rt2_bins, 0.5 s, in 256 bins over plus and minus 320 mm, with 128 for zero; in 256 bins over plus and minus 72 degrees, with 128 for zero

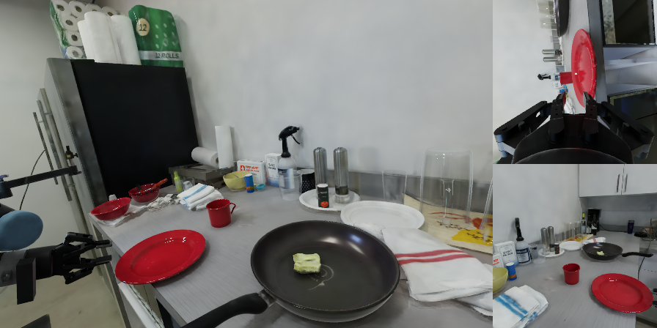R 336 162 75, 95 -18 -25, -24 11 -97, 36. Camera 272 -533 392, 66 71 -22, 70 -70 -14

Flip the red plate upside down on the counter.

0 122 123 127 125 130 124 148
